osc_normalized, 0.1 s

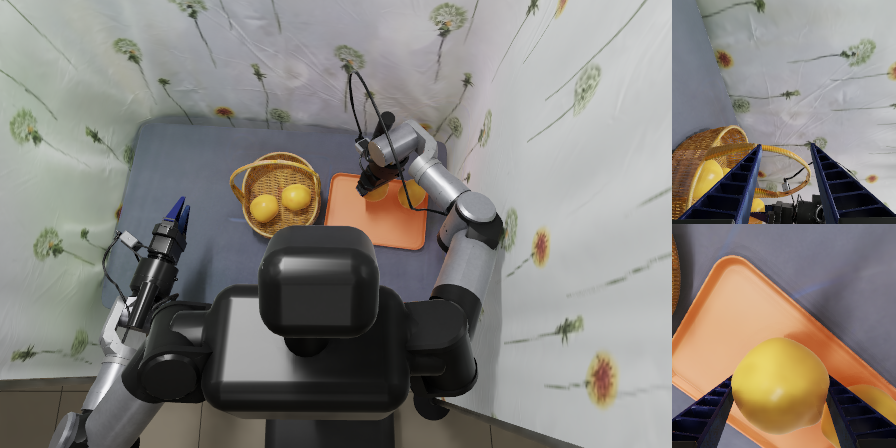R 459 -154 67, 5 16 -99, 54 -84 -11, 79. L 339 327 254, 98 -17 -10, 9 -8 99, 50. Camera -37 -48 1289, 30 0 -95, 0 -100 0

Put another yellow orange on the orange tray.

[0.004, -0.026, -0.038, 0.000, 0.000, 0.000, 0.26, 0.000, 0.000, 0.000, 0.000, 0.000, 0.000, 0.04]
